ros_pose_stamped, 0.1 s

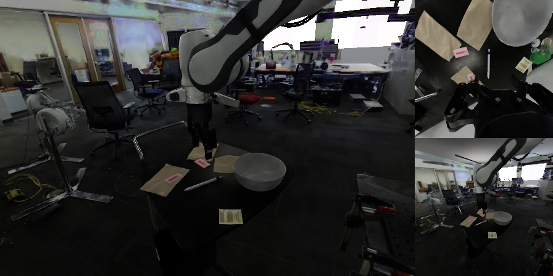R 663 18 129, 0 0 -100, -81 59 0, 88. Camera 368 539 460, 42 -80 -43, -89 -44 -5
pose: {position: {x: 0.6625, y: 0.0177, z: 0.1286}, orientation: {x: 0.453, y: -0.892, z: 0.000, w: 0.002}}
gripper: {position: 0.0877}

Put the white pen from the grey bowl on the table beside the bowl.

finished: true
